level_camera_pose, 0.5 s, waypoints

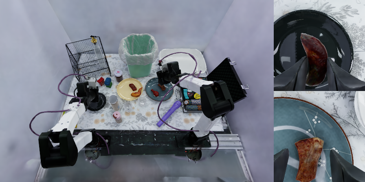R 173 770 540, -33 71 63, 88 -1 47, 51. L -296 764 400, -1 73 68, 100 2 -1, 22. Camera 848, -2 87 50, 100 2 0
R543693385467571563588499547051 L426691350499573568600502499022

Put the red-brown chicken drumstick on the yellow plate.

R539687369459575552575494566059 L426691350499573568600502499018
